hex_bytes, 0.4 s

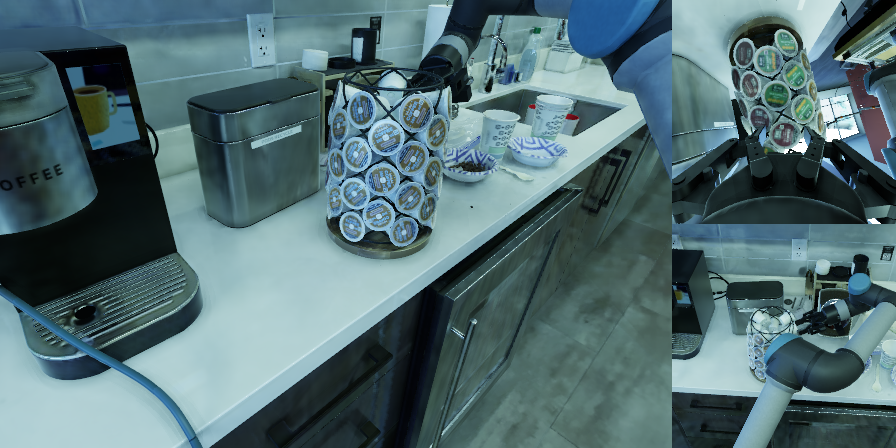R 147 190 702, -47 30 -83, 80 -25 -55, 60. Camera 402, 1 54 84, 100 -2 0

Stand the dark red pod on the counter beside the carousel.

8028018098008008004B4
